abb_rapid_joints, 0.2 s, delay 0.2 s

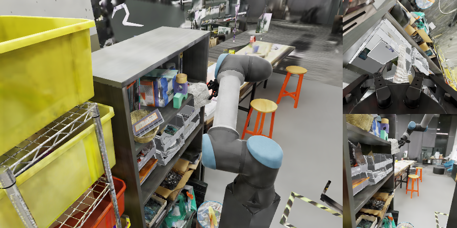R joints -223 -23 46 -100 -56 53, 769 -351 -39, 24 54 -81, -97 21 -14, 60. Camera -353 534 721, 74 -39 -54, -47 -88 0
MoveAbsJ [-223.2,-23.3,46.2,-99.5,-56.5,52.6], vmax, fine, tool0;
g_MoveTo 60.2;

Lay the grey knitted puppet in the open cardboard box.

MoveAbsJ [-223.1,-23.3,46.4,-99.6,-56.4,52.6], vmax, fine, tool0;
g_MoveTo 60.3;
